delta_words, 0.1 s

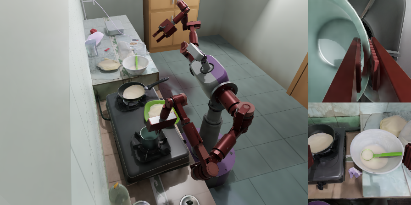R 17 708 1556, -76 61 -24, -28 2 96, 92. L 20 976 836, -18 96 20, 91 8 41, 6. Camera 1237, 0 66 75, 100 0 0

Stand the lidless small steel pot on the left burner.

R right 0 L down 1 tipaway 0 open 28
